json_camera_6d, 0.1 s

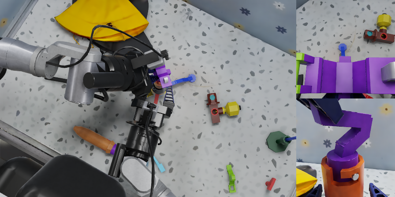R 38 -57 1158, 26 -95 18, 96 26 -4, 55. L 26 -69 1074, 65 -6 76, 30 94 -18, 14. Camera 1317, 0 -18 -98
{"right": {"position": [0.038, -0.057, 1.158], "rotation": [0.015, -0.186, -0.982, 0.964, 0.262, -0.035], "gripper": 0.055}, "left": {"position": [0.026, -0.069, 1.074], "rotation": [0.701, -0.345, -0.624, 0.299, 0.937, -0.181], "gripper": 0.014}}

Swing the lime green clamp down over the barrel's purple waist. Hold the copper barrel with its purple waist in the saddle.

{"right": {"position": [0.034, -0.047, 1.156], "rotation": [0.014, -0.188, -0.982, 0.965, 0.259, -0.036], "gripper": 0.055}, "left": {"position": [0.026, -0.069, 1.074], "rotation": [0.701, -0.344, -0.624, 0.300, 0.937, -0.180], "gripper": 0.000}}
